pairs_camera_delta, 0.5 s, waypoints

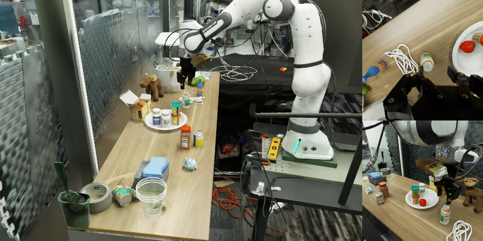R 27 -184 1669, -2 88 48, -61 37 -70, 55. Camera 769, 0 -88 -48

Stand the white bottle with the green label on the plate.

position x=-1 y=+2 z=+22 rotation rx=-0.3 ry=+0.0 rz=-0.6
